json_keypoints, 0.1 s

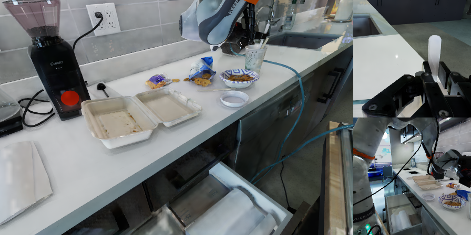R 417 -355 156, -63 -75 -21, -77 64 5, 14. Camera 239 466 301, 52 -65 -56, -81 -58 -8
{"arm": {"points": [492.3, -265.1, 181.2, 429.6, -365.5, 155.3, 403.7, -344.2, 156.9]}}

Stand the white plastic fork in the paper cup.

{"arm": {"points": [495.7, -271.7, 181.1, 429.4, -369.5, 157.6, 413.9, -356.9, 157.6]}}
